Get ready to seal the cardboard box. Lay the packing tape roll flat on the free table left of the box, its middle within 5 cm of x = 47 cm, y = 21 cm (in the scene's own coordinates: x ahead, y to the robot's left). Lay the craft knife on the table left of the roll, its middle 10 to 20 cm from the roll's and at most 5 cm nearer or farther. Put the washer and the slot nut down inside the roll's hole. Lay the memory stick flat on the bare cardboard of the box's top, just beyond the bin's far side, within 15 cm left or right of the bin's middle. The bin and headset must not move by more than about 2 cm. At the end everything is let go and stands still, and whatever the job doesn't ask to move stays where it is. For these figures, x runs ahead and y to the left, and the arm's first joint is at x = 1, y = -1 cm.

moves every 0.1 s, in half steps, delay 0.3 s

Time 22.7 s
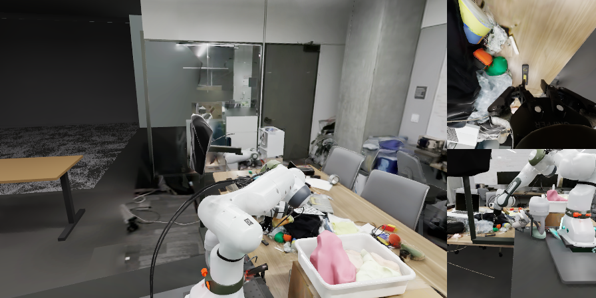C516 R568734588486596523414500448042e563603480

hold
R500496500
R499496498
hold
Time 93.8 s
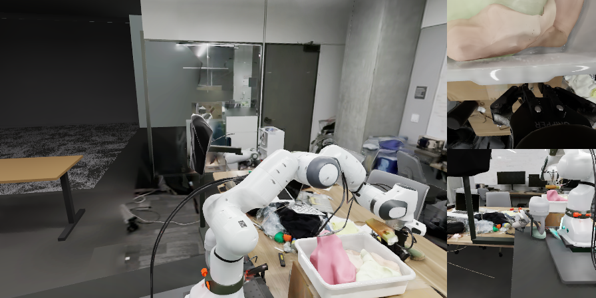C516 R680691472500600500489500599032e573575449

R469338487497500505500
R459348482495500507506
R452364479494500505506
R451398478492498506505
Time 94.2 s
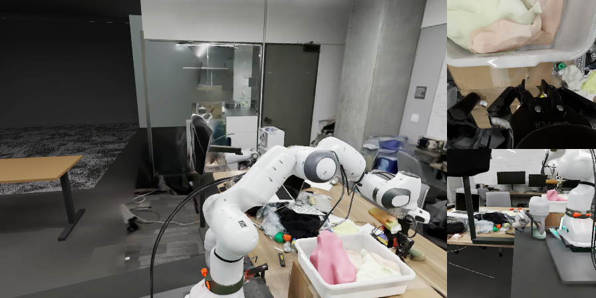C516 R682679473502600502489498599044e571570448

R451424478491498505500
R458456477489498506500
R467478478489500506500
R471490480489500506500
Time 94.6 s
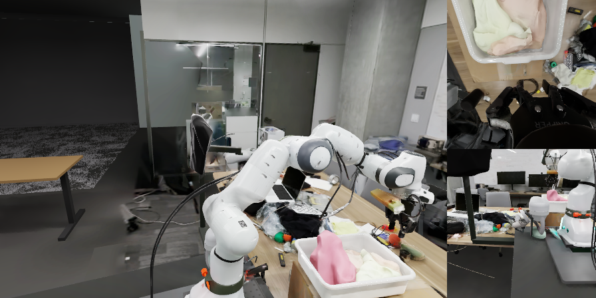C516 R680656473502600504489496599050e564560445

R475496479490500503500
R476494480490500503500
R479492481490500503500
R481488487491500502500
